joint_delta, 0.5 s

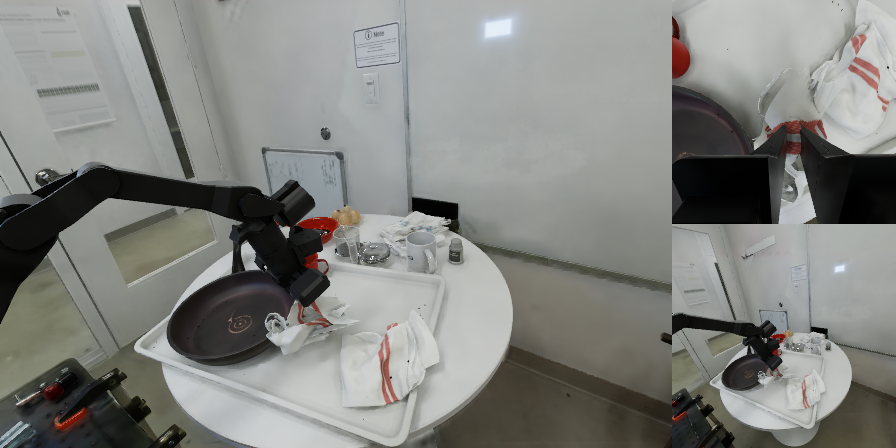R joints -13 132 104 -43 1 4, 500 -123 151, 29 -9 -95, -30 -95 0, 7. Camera 134 -527 554, 70 57 -43, 57 -81 -14

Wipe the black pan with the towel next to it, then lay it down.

R508473529451505509493
